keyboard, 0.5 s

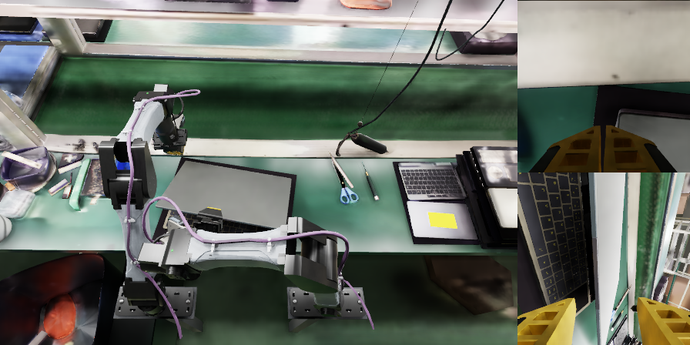R -98 754 297, 16 63 76, 11 -78 62, 46. L -249 849 583, 7 100 6, 100 -7 0, 0. Camera 913, 2 86 51, 100 -2 0

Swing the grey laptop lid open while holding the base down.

R> d1 f11 w8 i2 x8 L> d1 f10 s1 k1
